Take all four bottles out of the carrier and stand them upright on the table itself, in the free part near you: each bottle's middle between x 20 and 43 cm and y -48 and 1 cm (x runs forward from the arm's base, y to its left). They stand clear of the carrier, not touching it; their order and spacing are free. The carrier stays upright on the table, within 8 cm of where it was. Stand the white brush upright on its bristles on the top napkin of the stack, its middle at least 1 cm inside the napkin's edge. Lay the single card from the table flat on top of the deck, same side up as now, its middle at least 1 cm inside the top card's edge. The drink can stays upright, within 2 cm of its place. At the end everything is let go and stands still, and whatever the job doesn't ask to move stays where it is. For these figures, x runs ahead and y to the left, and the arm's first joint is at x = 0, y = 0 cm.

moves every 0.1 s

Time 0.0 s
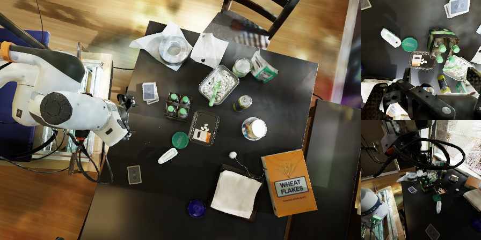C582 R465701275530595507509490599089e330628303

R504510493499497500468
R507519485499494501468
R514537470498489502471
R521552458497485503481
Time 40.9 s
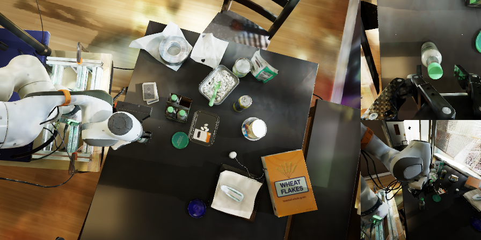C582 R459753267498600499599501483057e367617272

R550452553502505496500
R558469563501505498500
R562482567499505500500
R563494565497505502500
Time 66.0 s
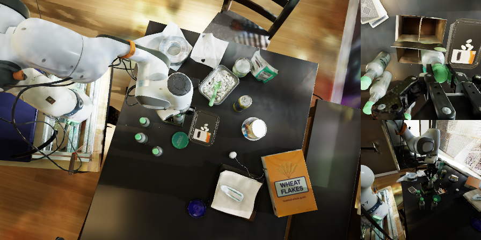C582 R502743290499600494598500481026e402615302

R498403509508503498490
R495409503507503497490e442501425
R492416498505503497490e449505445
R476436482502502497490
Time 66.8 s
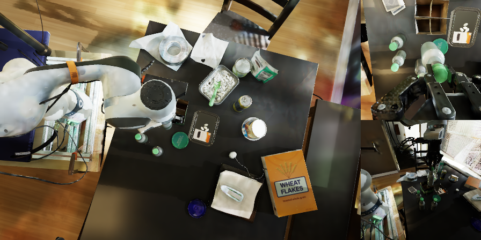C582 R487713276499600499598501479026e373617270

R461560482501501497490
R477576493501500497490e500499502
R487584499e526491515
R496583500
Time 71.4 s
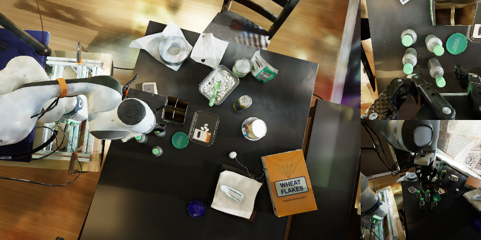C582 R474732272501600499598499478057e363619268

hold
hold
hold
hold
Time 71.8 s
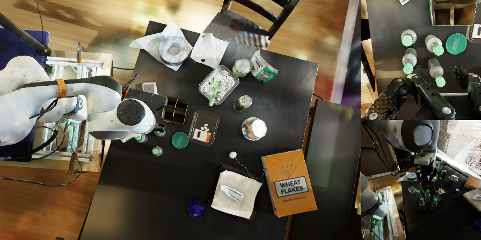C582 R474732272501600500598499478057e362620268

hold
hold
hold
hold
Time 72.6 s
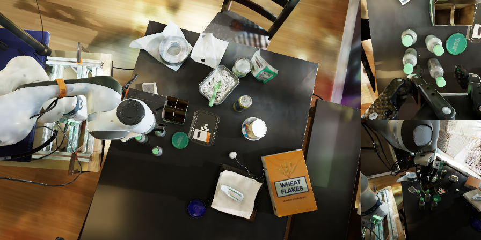C582 R474732272501600500598499478057e362620268

hold
hold
hold
hold
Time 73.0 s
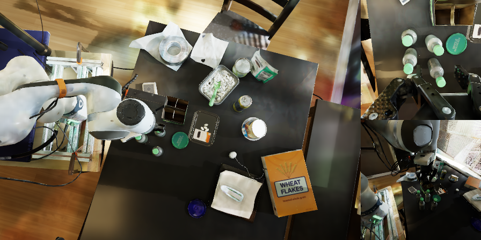C582 R474732272501600500598499478057e362620268

done
